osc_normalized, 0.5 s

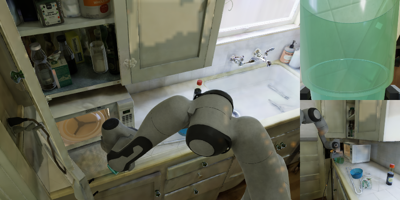R 548 262 56, 0 -3 -100, -99 -16 0, 78. Camera -38 544 1033, 57 -47 -67, -63 -77 0

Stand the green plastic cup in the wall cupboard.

[-0.001, 0.002, -0.004, 0.010, 0.004, 0.001, -0.70]
